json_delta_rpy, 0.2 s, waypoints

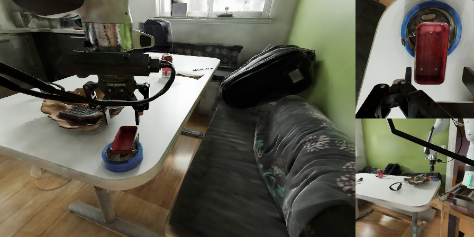R 457 -173 81, 0 1 -100, -68 73 1, 70. Camera 263 -514 307, 66 56 -50, 65 -76 3

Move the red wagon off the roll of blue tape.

{"arm": {"position": {"x": 1.0, "y": -4.1, "z": -36.4}, "rotation": {"roll": -0.6, "pitch": 0.2, "yaw": 0.1}, "grip": 0.80}}
